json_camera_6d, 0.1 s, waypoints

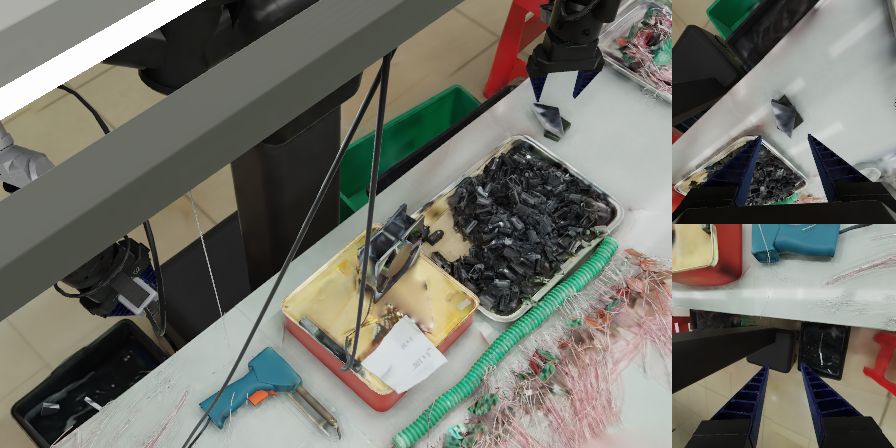R -298 118 1315, 40 44 81, -59 79 -14, 47. L 414 -244 1571, 0 57 82, 99 -10 8, 70. Camera 1227, 0 -58 -82
{"right": {"position": [-0.298, 0.118, 1.315], "rotation": [0.703, 0.423, -0.572, -0.591, 0.795, -0.139], "gripper": 0.047}, "left": {"position": [0.414, -0.244, 1.571], "rotation": [-0.130, -0.812, 0.568, 0.991, -0.104, 0.078], "gripper": 0.070}}

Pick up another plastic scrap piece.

{"right": {"position": [-0.298, 0.119, 1.315], "rotation": [0.703, 0.420, -0.574, -0.589, 0.795, -0.141], "gripper": 0.048}, "left": {"position": [0.415, -0.243, 1.572], "rotation": [-0.135, -0.812, 0.568, 0.991, -0.109, 0.080], "gripper": 0.070}}
